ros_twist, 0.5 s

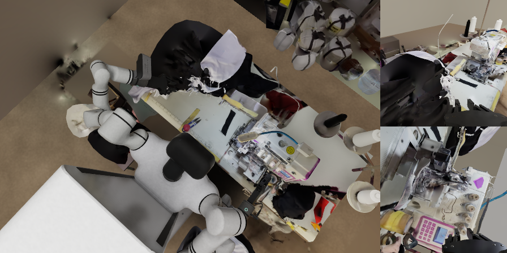R 245 -302 197, 100 3 -8, 7 39 92, 23. L 269 261 255, 55 -56 -62, -71 -70 1, 23. Camera 3 -71 1375, 16 14 -98, 66 -75 0

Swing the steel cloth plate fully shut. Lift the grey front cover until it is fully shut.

right_twist: {linear: {x: -0.050, y: 0.020, z: -0.036}, angular: {x: 0.96, y: 0.25, z: 0.03}}
right_gripper: {position: 0.016}
left_twist: {linear: {x: 0.099, y: -0.225, z: -0.002}, angular: {x: 0.04, y: 0.05, z: -0.23}}
left_gripper: {position: 0.004}
